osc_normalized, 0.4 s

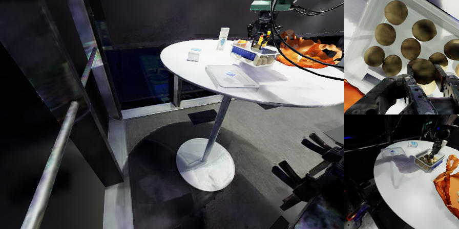R 693 -245 70, -4 -2 -100, 95 32 -4, 35. Camera 300 522 226, 63 -44 -64, -54 -84 4

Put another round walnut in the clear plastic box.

[-0.004, -0.003, -0.004, -0.001, 0.000, 0.003, 0.99]
